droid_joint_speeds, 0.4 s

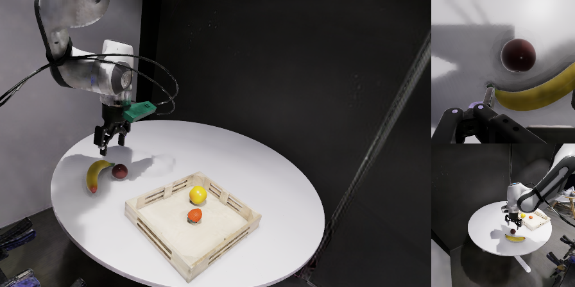R joints -8 39 26 -110 -27 142 -72, 583 185 105, -3 0 -100, -95 -31 2, 84. Camera 106 -480 578, 77 46 -44, 58 -79 20

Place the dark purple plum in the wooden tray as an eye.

[-0.04, 0.01, 0.04, 0.00, -0.05, -0.01, 0.02, 0.00]
